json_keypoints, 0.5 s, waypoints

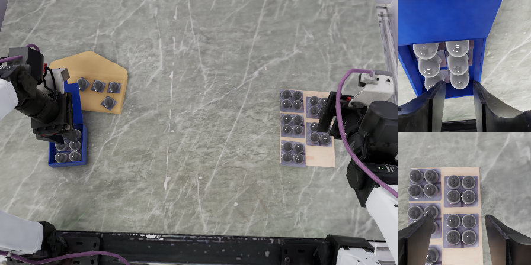R 324 -324 125, 86 -6 -51, -7 -100 0, 59. L 261 306 57, 7 -12 -99, 13 -98 13, 30. Camera 15 -10 833, 33 0 -94, 3 -100 1
{"right": {"points": [220.6, -317.4, 186.5, 326.2, -284.9, 125.3, 321.0, -363.3, 125.1]}, "left": {"points": [253.2, 320.6, 175.5, 264.6, 281.8, 59.9, 258.0, 330.8, 53.5]}}

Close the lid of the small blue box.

{"right": {"points": [220.8, -317.4, 186.5, 326.4, -285.3, 125.2, 321.2, -362.9, 125.1]}, "left": {"points": [262.2, 312.9, 220.1, 277.0, 289.1, 100.8, 270.4, 338.2, 100.5]}}
